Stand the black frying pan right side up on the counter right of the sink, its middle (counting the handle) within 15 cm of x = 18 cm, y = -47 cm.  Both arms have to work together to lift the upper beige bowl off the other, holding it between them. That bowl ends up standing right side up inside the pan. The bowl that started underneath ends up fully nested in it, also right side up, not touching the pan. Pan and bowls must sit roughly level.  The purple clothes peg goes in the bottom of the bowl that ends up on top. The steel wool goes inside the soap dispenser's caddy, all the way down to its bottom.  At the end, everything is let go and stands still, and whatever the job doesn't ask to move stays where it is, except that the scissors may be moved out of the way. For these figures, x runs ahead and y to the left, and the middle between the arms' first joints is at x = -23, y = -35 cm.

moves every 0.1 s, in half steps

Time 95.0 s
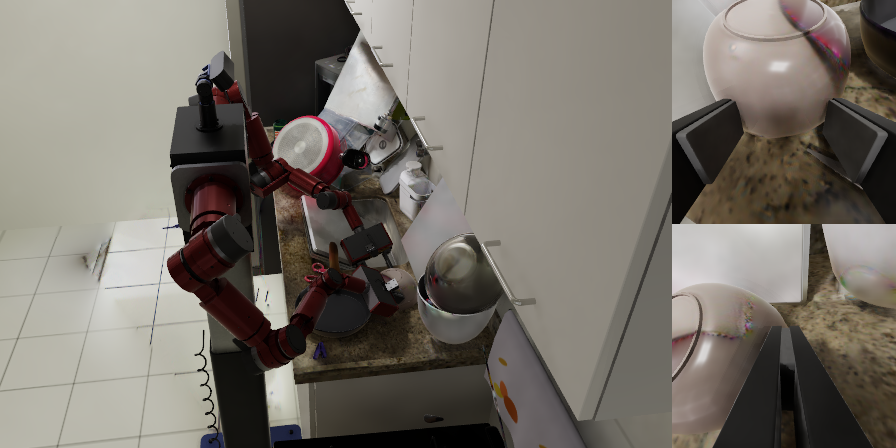C534 R550816613571559539534519408000e472774524 L539821646544555429410522461061e450774732

R497500506
R497498504
R497498504
R497500504
R497500504
R497500504
R499498504
R499498504
R497500504
R497500504
R497500504
R497498504
R495488505 L498488498
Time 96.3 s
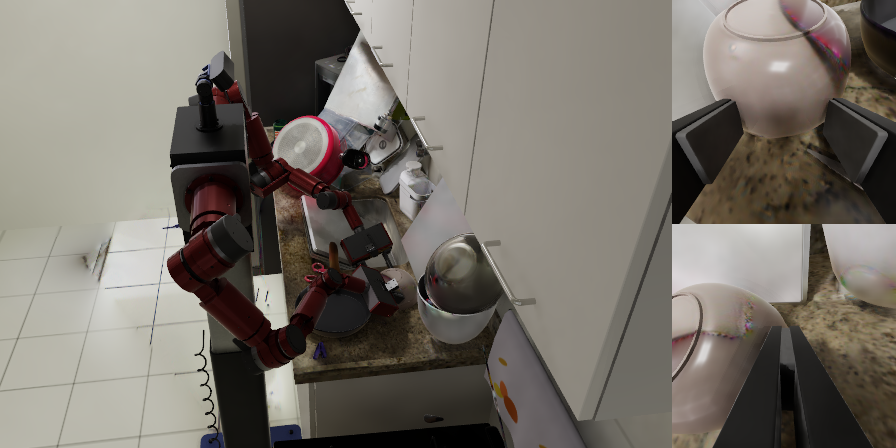C534 R549816613571559538534519408000e472774524 L539820646544555429410522461061e450774732

R491476507 L496476499502502500500
R495482507 L496482499
R495482505502502500500 L496482497498502500500
R491474505 L494476497
R493478507 L496480497498504500500
